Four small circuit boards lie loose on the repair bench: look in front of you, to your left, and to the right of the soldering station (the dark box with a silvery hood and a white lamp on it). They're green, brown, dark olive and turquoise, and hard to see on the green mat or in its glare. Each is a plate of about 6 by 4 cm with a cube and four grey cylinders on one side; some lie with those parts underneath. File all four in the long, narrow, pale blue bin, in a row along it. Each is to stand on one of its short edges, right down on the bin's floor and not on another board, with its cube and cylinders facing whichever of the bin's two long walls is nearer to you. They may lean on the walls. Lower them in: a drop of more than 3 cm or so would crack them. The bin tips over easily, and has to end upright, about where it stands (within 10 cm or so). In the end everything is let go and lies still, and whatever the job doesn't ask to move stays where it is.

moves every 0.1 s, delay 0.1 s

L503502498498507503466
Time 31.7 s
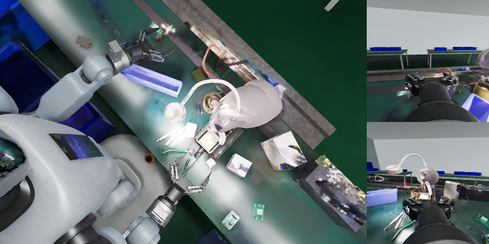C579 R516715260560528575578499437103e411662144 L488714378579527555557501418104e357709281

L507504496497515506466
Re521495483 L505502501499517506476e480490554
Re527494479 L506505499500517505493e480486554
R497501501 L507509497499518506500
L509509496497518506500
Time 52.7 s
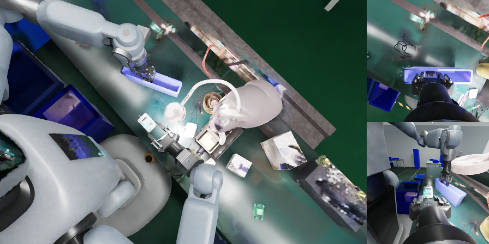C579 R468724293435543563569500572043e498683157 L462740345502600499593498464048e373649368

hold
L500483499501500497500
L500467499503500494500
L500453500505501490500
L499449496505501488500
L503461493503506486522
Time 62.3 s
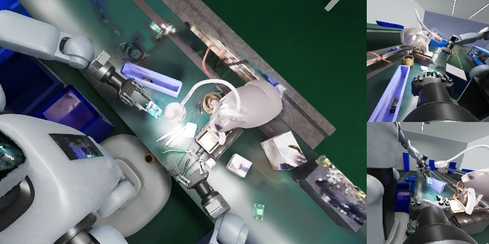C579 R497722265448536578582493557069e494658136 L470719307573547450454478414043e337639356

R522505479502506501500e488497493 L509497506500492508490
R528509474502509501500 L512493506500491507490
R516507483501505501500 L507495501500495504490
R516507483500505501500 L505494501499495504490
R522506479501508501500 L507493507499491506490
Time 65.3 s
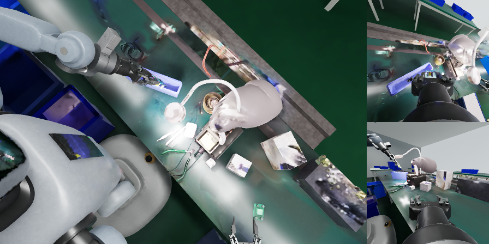C579 R557739207505529596600500495069e478669135 L476707331559580503552464423043e345641361

R517506483499504500500 L500500505499494503490
R517506483499504500500 L500501505499495503490
R521506480500505500500 L498503506498492506490
R522507478500505500500 L500502506498492506490e516512504
R518506482500504500500 L501501505498494504490e512510503
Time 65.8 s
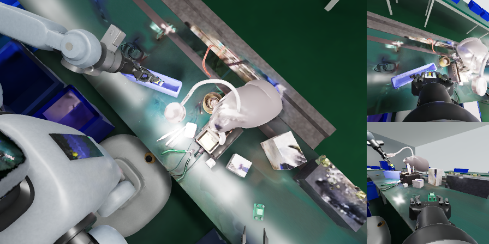C579 R567742198512528595599500487069e483672139 L475708334551586507566467433043e352644364

R511503490 L500502503498497502490
R504501496 L498504506498493506490
Re503494497 L497507509496487510490
Re503494497 L501506510496487510490
R499502498 L500505510497489509490
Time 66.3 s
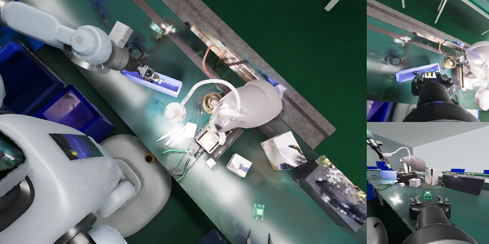C579 R571743194515528595599500484069e487673141 L474710337539592510579472445043e361648366

L501504508498491507490
L500505507498492506490e519492506
L499506506498492507490e518488507
L500505507498492507490
L500504505498494506490
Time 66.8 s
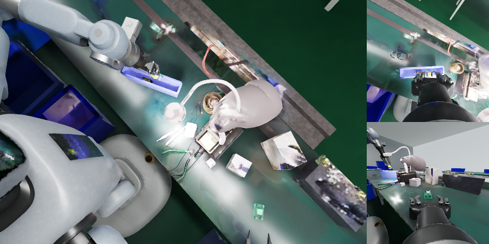C579 R571744194515528595599500484069e487673140 L474713340526596511589481459043e371647369

L499503504499497503490
L500502501e502494502
Le501494501
L499500502
L498501501
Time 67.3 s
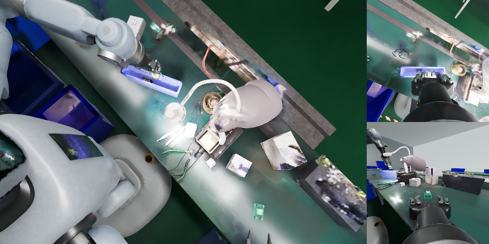C579 R571743194515528595599500484069e487672140 L474714342521597510592484464043e375646370

L498501501
hold
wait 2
L500513499499501503490
L501525498497501505490
R503505510500500500495 L501531499496500506490
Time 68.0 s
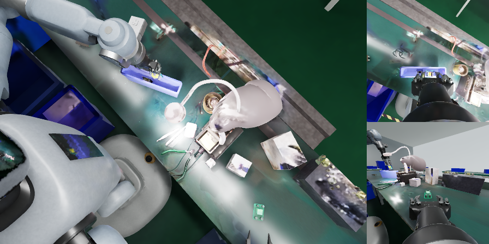C579 R571743194515528595599500484069e487673141 L474717342518598509592486464043e376646370

R505510519500500500495 L501531501497500506490
R504510520500500500492 L501530500499500506490e515502501
R502508517500499500494 L501529500500500505490e516500501
R501506515 L502524501501500504490
R502506513 L501521502501500503490
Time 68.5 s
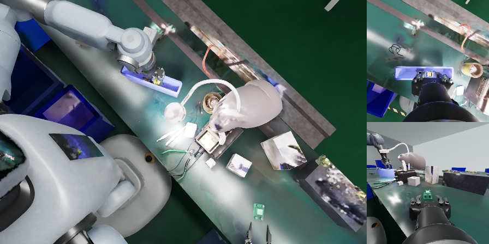C579 R573748201515529594599500484061e488675143 L474732341508599506593494464043e383649369

R501506512 L501519500
R501506512 L500517500501500502490
R500503508500500500460 L500509499e508498501
R500501504501500500460 L501503499e504496501
R499500502500500501466 L502499502
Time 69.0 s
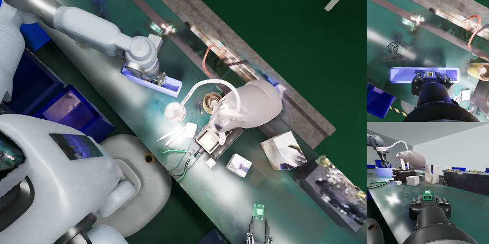C579 R574750205515529594599500484041e489677145 L474740341505600507593498463043e386651369

R500500501500500500483
R499500501500499500483
R499500501500500500483
R500493501
R499485501
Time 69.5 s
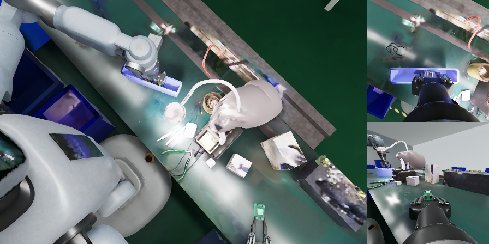C579 R574750205516529594599500484032e489676144 L474740341505600507593498464043e386651369

R501481501
R500484502
R499487502 Le502492502
R500489501 Le503491503
R501490501
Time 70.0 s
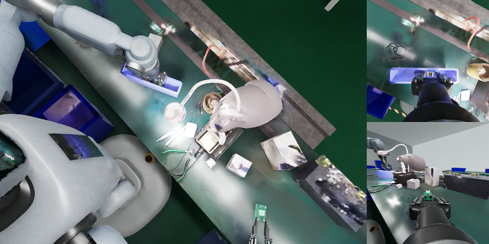C579 R573743206515529594599500484032e487672140 L474740341505600507593497464043e387650369

R501491501
R500491501
R500491501
R500494501
R501497501
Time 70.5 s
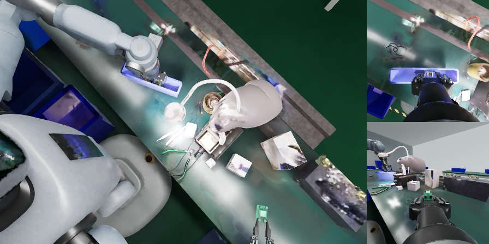C579 R573739206515529594599500484032e486670138 L474740341505600507593498464043e387649370

R501498501 Le502494501
R501498501 Le502495501
R501498501
R501498500
hold
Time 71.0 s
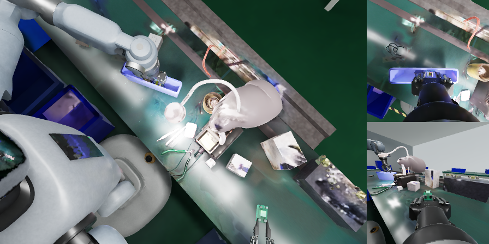C579 R573739206515529594599500484032e486669138 L474740341505600507593498464043e387648370

hold
hold
hold
hold
L500500499500500500514
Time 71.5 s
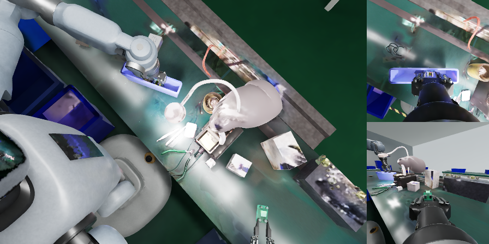C579 R574739206515529594599500484032e486669138 L474740341505600507593498464043e387647370

L500500499500500500507
hold
hold
hold
hold
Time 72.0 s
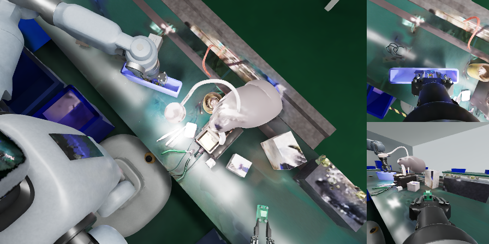C579 R574739206516529594599500484032e485668137 L474740341505600507593498464050e387647370

R488495507497495498490 L500487500499500498500
R476489514493490496490 L500475500499500497500
R474487517493490495490 L501473503499500496500
R472487518494490495490 L499471501500501494500
R469489518493489495490 L496466502501502493500
R473488517494489495490e490488492 L497466500500502492500
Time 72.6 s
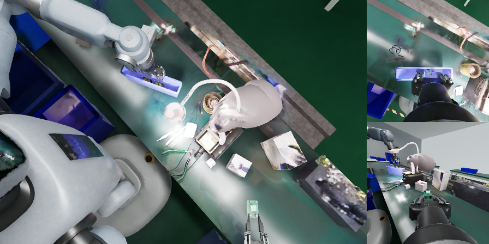C579 R563734212504539592600492499032e483659131 L474728342512599506593491463050e380643371

R472487517494489495490e489492493 L492475503499506491521
R471486518494489495490 L485481506499510491521
R474486517495490495490 L484486506500509492514
R475487516494490495490 L480487508500508492500
R473488516494489495490 L473487511500508492500
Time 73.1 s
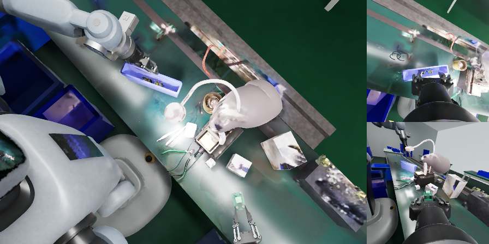C579 R551728219492549587597484517032e479652128 L469717344527596503586478453069e362637368

R474487517495489495490e496494497 L470487513501507492500
R475488515495489496490 L469490511502505494500
R475488515495489496490 L467493512502503496500
R475488515494489495490 L467494512502502496500
R483492511497493497490 L479496509501501497500
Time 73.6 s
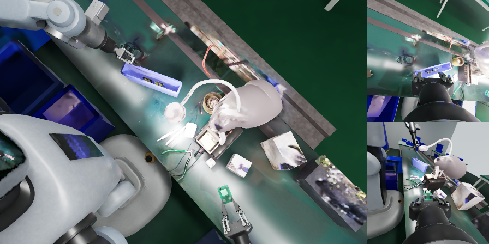C579 R537722227480560578590479539032e478647126 L453711351540592501576468443069e333629354

R483492511498493497490 L478499508502500498500
R479492511495491496490 L471500512503499498500
R476487515495489495490 L464500513503498499500
R484491510498493497490 L477500507
R484493509497493497490 L478502507502499499500e485480478
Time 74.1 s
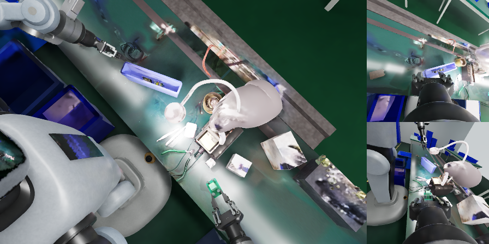C579 R527717233473566570582477553032e480645126 L440709357544590505575467443069e318622339

R480492511495490496490 L471503512503498498500e482473470
R476487516496488495490 L463504515504497499500
R485492509498493497490 L477503508503498500500
R484493509498492498490 L477504508502498500500
R481492511496490496490e516488503 L472505512504498498500
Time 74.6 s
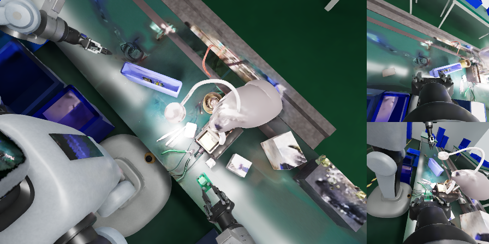C579 R518713239468572561571476566032e483642126 L428710362547588511575467443069e311612326

R478489514496488495490 L464507517505496498500e494469471
R485493509498493497490 L476505510502497499500e500473485
R485493508498493497490 L475507510503497500500
R482491511497490496490 L471507515505497498500
R478488515497488495490 L464510516505497498500
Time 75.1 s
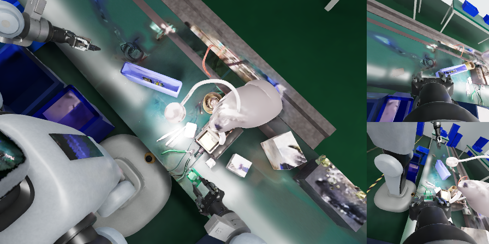C579 R509709244463578551558476578032e491638128 L415712368550584520576468443069e308602316

R487493509498492497490 L476507512503498499500e502486490
R486493509498492497490 L476509512503498498500e503487494
R483491512498490496490 L472510516506499496500
R478489515498488495490 L462514518507498496500
R487493509498493497490 L475509512504498498500
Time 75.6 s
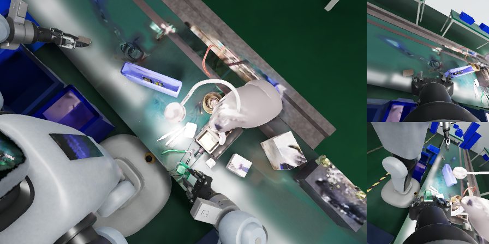C579 R500704250461582541542477588032e502633134 L403716375556578528575468442069e308597310

R486492510499492497490 L476511513505500497500
R483490514499489496490 L476512517508503493500
R480488516499487495490 L467518518508502494500
R479488517498487494490 L471518519509505494500
R476487520498485494490 L474519518510508493500
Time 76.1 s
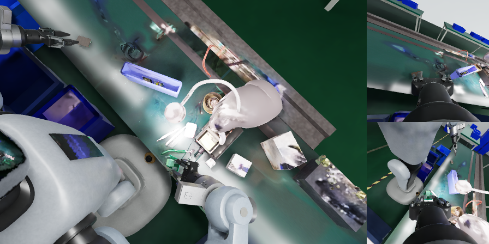C579 R491699257460586531524478595032e516624144 L391721381566567535568468434069e308599311

R481490515499488495490 L479515515507505495500
R483491515500489495490 L481514513507506497500e505513521
R479489520500486494490 L487513513509510495500e507518527
R484491516500489494490 L486514510506508498500
R485492517501489494490 L486512511506508499500
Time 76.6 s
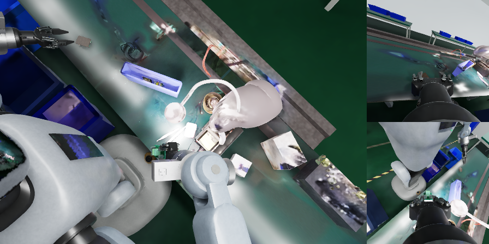C579 R480694266462591520499478598032e531609165 L385728387578554533553471420069e310609323

R481490523501486493490 L491511510508512497500
R486492519501489494490 L491511510506509498500
R489493521502490494490e508483541 L490510511506509500500
R485492527502488493490 L493510509507512500500e507519515
R487493523501490494490 L494508509506509501500e504517510
